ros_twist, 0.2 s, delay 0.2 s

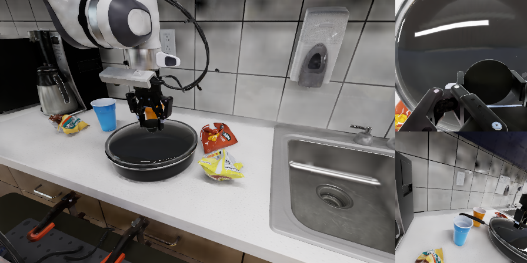R 450 -11 115, 0 0 -100, 2 100 0, 59. Camera 3 -312 370, 84 29 -46, 34 -94 1

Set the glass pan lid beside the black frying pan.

twist: {linear: {x: -0.002, y: -0.002, z: 0.034}, angular: {x: 0.00, y: 0.00, z: 0.00}}
gripper: {position: 0.019}
